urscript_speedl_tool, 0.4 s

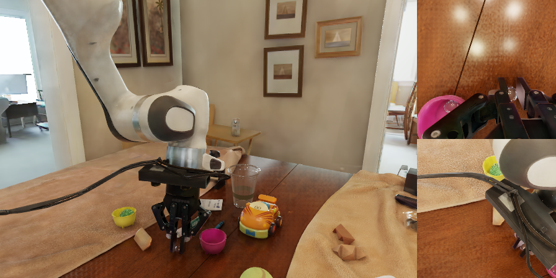R -68 384 522, -9 95 -29, -97 -1 25, 18. Camera 404, 0 26 97, 100 0 0

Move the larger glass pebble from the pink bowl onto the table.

speedl(in_tool([0.001, 0.001, 0.002, 0.00, 0.00, 0.00]), a=5)
rq_move(255)
